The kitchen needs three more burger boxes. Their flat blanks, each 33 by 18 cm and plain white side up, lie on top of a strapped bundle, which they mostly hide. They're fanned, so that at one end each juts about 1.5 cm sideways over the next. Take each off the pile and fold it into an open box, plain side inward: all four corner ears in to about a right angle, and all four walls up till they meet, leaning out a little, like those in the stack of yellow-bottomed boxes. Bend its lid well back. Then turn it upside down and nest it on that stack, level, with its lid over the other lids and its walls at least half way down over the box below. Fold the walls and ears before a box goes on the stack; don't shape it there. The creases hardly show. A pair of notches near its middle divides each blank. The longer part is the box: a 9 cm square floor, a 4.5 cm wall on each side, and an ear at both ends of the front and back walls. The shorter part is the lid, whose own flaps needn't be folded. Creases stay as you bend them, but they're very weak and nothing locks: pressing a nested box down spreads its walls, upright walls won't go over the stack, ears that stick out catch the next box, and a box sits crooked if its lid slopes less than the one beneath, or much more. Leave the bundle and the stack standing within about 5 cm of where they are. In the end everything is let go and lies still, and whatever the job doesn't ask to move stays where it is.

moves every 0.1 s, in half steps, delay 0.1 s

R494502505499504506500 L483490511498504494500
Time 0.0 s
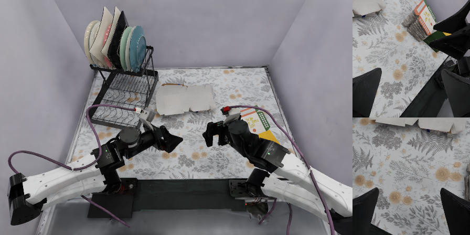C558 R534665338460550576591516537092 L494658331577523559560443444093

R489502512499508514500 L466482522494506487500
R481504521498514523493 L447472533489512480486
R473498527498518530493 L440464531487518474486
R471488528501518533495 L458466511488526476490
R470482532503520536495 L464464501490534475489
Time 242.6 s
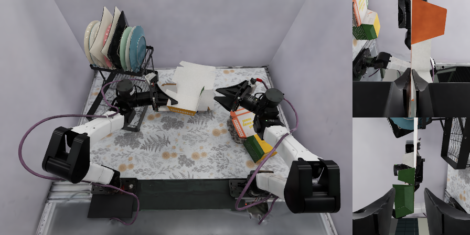C558 R535637365421499562497600497043 L498639356599500516500400503002

R505514522497522497500
R503510516499512496500
R498508510499508496500
R497508505
R495506504
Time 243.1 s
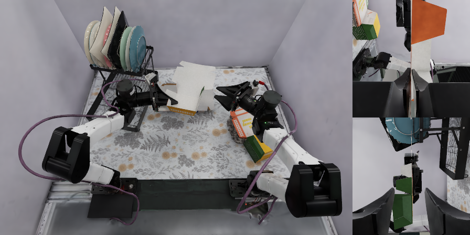C558 R536639368428501570497600495044 L498639356599500516500400503002

R497504503
hold
hold
hold
R499496498
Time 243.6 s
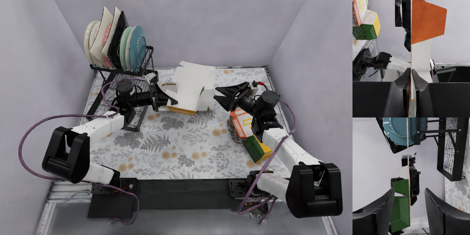C558 R535640368429503571498600495044 L498639356599500516500400503002

R499496498
R497496500
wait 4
R495498507
R490498513501504502500
R481498521503508500500
R477498532504510502500
R476494540504512502500
R478488546507514502500
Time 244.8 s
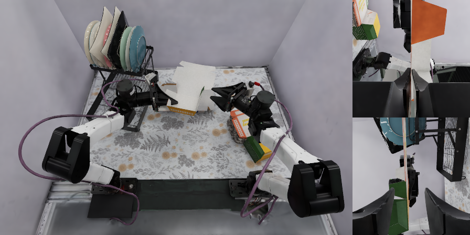C558 R531642369430504571499600494044 L498639356599500516500400503002

R475478549508514501500
R475470549513514503500
R483470539513510503500
R489474537510510502494
R491474533510508502494
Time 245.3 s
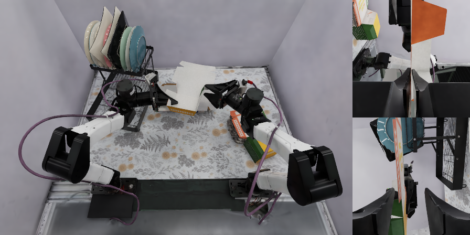C558 R526643375434505575499600493044 L498639356599500516500400503002

R487472531510506502489
R487474528510504502493
R489478527508502504490
R489476527508502504494
R489476524510502502500
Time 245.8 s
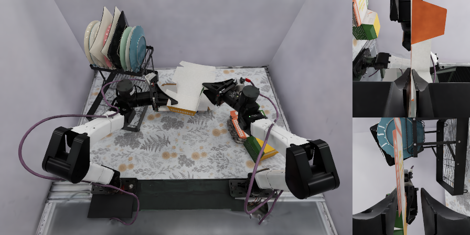C558 R524643379435505576500600493030 L498639356599500516500400503002

R491474520510502502490
R495474517510502502494
R497474515508502504489
R497476513508500504490
R497478513508500504494
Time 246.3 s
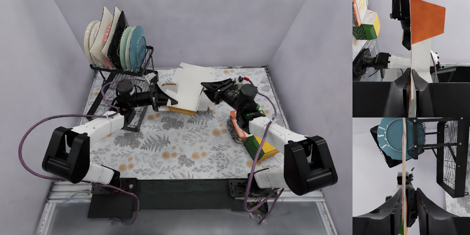C558 R523643380436505576499600494017 L498639356599500516500400503002

R496478511508500504500
R498478510507500502500
R499480508507500502500
R499484506
R500494503
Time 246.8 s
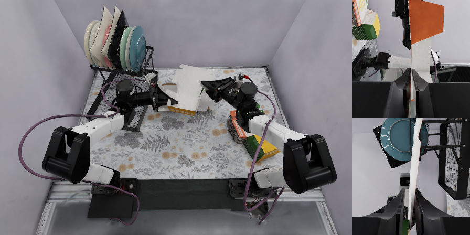C558 R522641382436502577499600496013 L498639356599500516500400503002

R500500500500500500495
R500500500500500500495
R500500500500500500493
R500500500500500500495
R500500500500500500495
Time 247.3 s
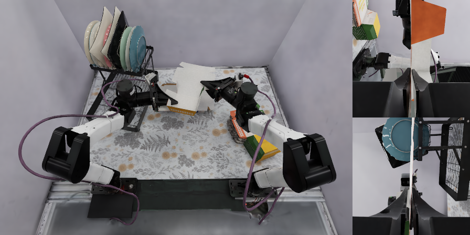C558 R522640382436501577498600497004 L498639356599501516500400503002

hold
hold
hold
R500500500500500500504
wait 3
R500494500 L500500500503500500500
R502486499
R499474496 L500500500507500499500
R499462493 L500500500509500498500
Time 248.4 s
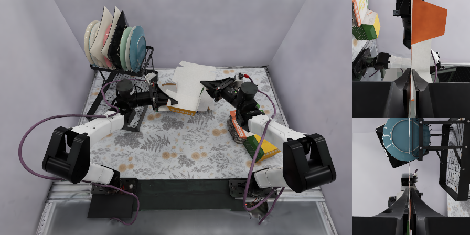C558 R522640382436501576498600498002 L498639356599501516500400503002

R499452483 L500500497513500497500
R497446474497502500500 L500502497515502496500
R495446465 L500506497515502496500
R491456461 L502510499513500497500
R492474468494500499500 L502514499509500498500
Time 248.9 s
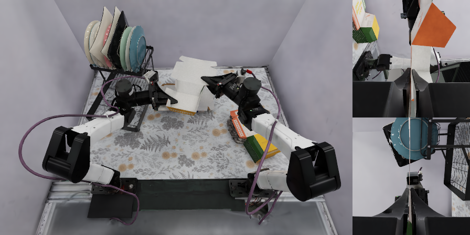C558 R522631380436499577498600499002 L497637356599497515498400495002

R490488469492500499500 L500516500506498498500
R491496473492500499500 L498516501504498499500
R490500472492500499500 L500518500504498499500
R493502475492498499500 L500516500
R491504476492498499500 L500518500
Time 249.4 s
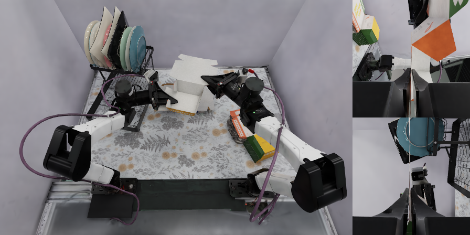C558 R521626375436499577498600500002 L497636356599495514497401489002

R491508476492498499500 L498518501502498499500
R493508475492498499500 L500518500503498497500
R491510473492498499500 L500516500
R494508477492500499500 L501512502
R498508481493500501500 L498508501
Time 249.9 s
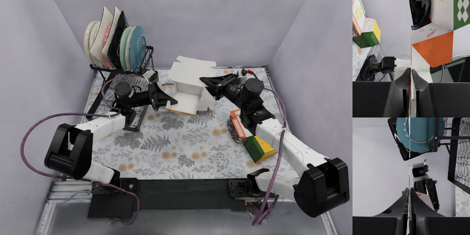C558 R519625373435500576498600498002 L497637356599493515495401485002

R500508487 L500508503
R501508492 L500508503
R501508492 L500506500
R501508492 L500506500
R501506492 L500504500
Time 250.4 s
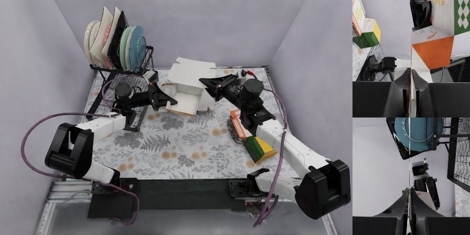C558 R519626372435502576499600497002 L497638356599493515495401485002

R502504493
R503504495
R503504497
R502504499
hold
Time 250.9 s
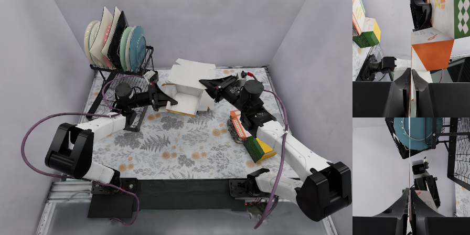C558 R519626371436502576498600496002 L497638356599493515495401486002

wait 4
R503498503
R502496506504500499500
R502496506
R501496507
R501496507
R499496506
R499496506
R499496506
R499496506
R501496507
R499496506
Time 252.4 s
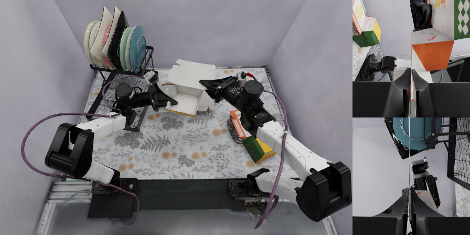C558 R519626370436503576498600495002 L497639356599493515495401487002

R499496506
R501496504
hold
hold
hold
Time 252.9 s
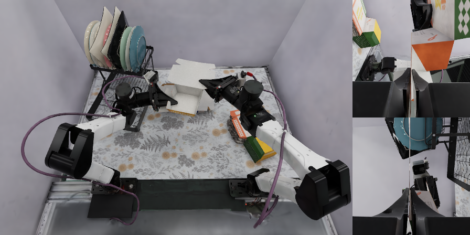C558 R519626371435502576498600496002 L497639356599493516495401487002

hold
R503498503
R502498506
R502500506498500501500
R502498506
R501498504
hold
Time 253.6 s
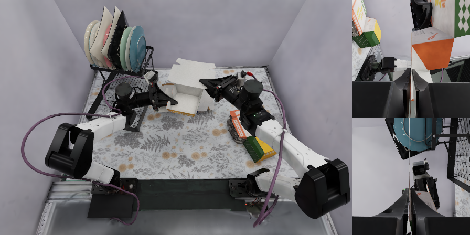C558 R519627372435501576498600497002 L497639356599494516496401488002

hold
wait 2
L500498500503500500517
L500498500503500500517
L500498500503500500515
R499506498
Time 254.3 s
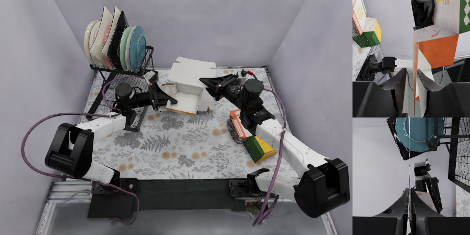C558 R519625372435500576497600497002 L497639356599494515496401487017

R499510498
R499510498
R499510498
R499510498 L492500499
R499510498 L486504499
R499510498 L471506495500498500506
R499508498 L459508494499494498506
R499506498 L442506488499492498508
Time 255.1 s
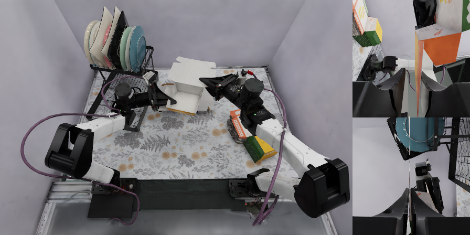C558 R519625372435501576497600497002 L496640356599495516497401488021

R499506498 L429500483502490496500
R500504500 L420498480502490496508
L416500478502490496505
L432510480502490496490
L451520483500492497489
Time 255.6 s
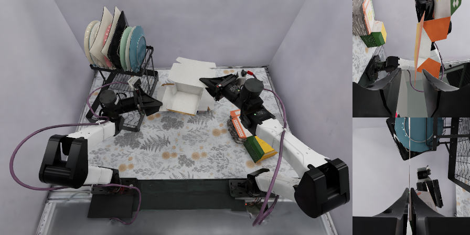C558 R519626372435501576498600496002 L481642355597494525497401489030

L480528488500494497489
L495528494502496496489
L525506508503496497494
L544488523502496499492
L544478526502496499494
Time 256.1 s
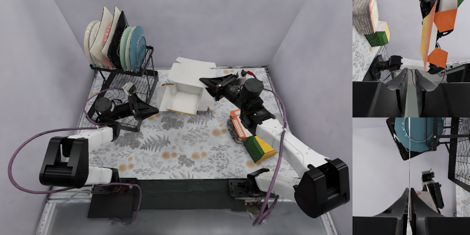C558 R519626372435501576498600496002 L478647353596494527497401489011

L532462523503494497495
L516456520500490497496
L510454512499492498500
L506444508502494499500
L507442505503494497500
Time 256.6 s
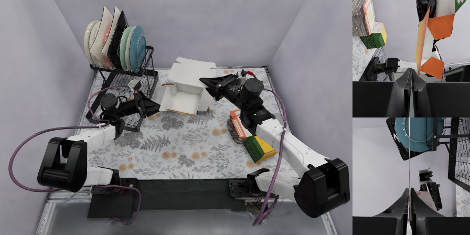C558 R519626372435501576498600496002 L484642354596494527497401489000

L509450505502494499504
L515460503
L515464503
L512472506
L508478509
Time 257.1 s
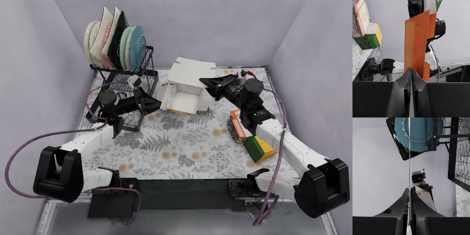C558 R519626372435501576498600496002 L485636352596494528497401489000

L503482510
L502480512
L502480509
L502478509506496498500
L501482507
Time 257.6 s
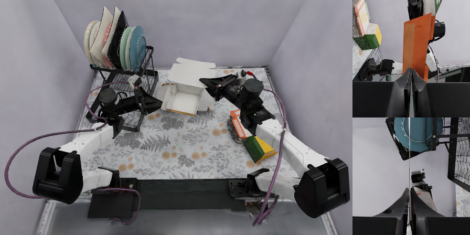C558 R519626372435502576498600496002 L486635353596494529497401490000

L501488504
L501494502
hold
hold
hold
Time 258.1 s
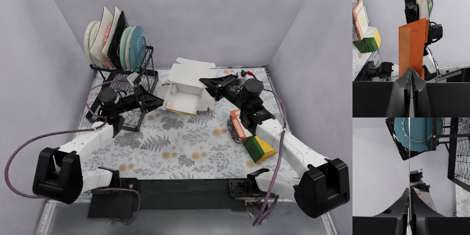C558 R519626372435502576498600496002 L486634354595493530496401488000

hold
L504494505503502500500
L508488509507502499500
L510488510
L511496507
L509504505
L508502504
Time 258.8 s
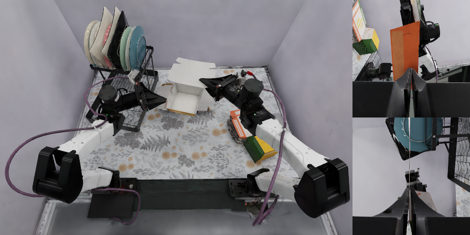C558 R519626372435502576498600496002 L487631354595491529496401485000

L508502504
L508504504
L507506505
L504506505
L502506506
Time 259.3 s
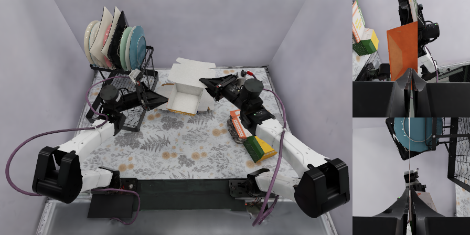C558 R519626372435502576498600496002 L489630354595491528495402483000

L501508504
L501508504
L501508504
L503508503
L503508503
L501506502
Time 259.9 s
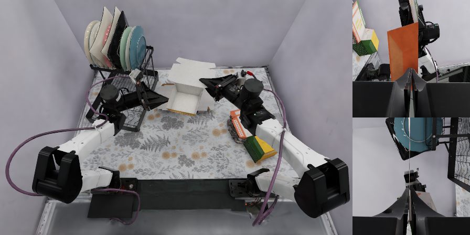C558 R519626372435502576498600496002 L489630354595491529496401484000

L500506503
L500504503
L500504503
hold
hold
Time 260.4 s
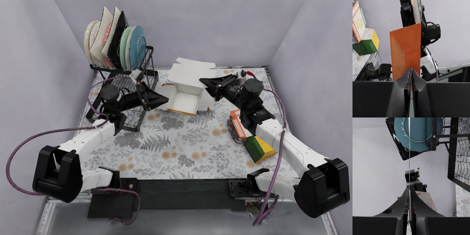C558 R519626372435502576498600496002 L489631354595492529496401485000

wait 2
L492500496
L482500494
L480506485500498500500
L481510477
L486514470
L488520469496502501500
L497520477
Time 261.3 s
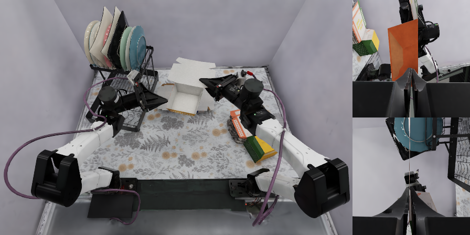C558 R519626372435502576498600496002 L487630353595491530496401483000

L503516482
L506514485
L506514488
L505512491
L504512492
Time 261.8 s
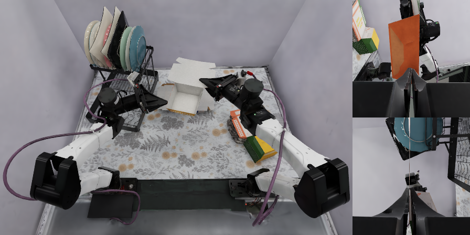C558 R519626372435502576498600496002 L488631352595492530496401484000

L504510492
L501510492
L501510492
L499510493
L499510493
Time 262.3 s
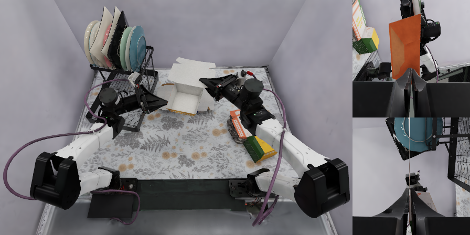C558 R519626372435502576498600496002 L488631352595492530496401485000

L499510493
L499510493
L501506494
L500504497
hold
hold
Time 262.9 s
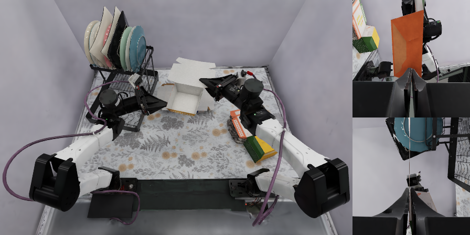C558 R519626372435502576498600496002 L488632350595492530497401486000

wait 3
R502500499 L487502497
R504500499 L474502493
R510500500504500492500 L467498491
R514500499508500488500 L466492489
R513500497526500466500 L469486487
R506500495541498446500 L469486484496504501500
R502498493564498417500 L480486488491496502514
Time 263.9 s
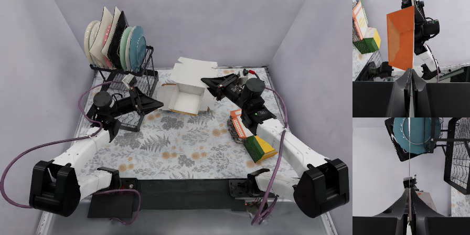C558 R521627373436502577504600501002 L483631350594492532497401483000

R502490493582498398500 L491484492490490503507
R502478493598496382500 L512484498485482504510
R503470495606496373500 L526484513485472507500
R501472492609496368500 L538482521483466508512
R502478496611500364500 L538474531485460510508
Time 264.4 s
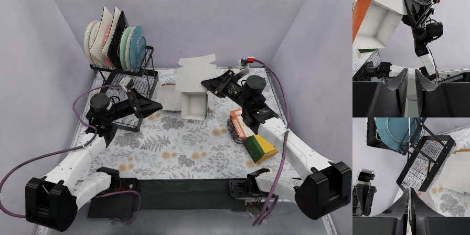C558 R522629373435504576556570544002 L484630346592496538500401489012

R508482501611502364500 L535472536485456510512
R513480503614504364500 L531474539485454510508
R517476505614504364500 L530474540486452509512
R517472505615504366500 L527472540488452510508
R518476503612504368500 L527468540489450509512
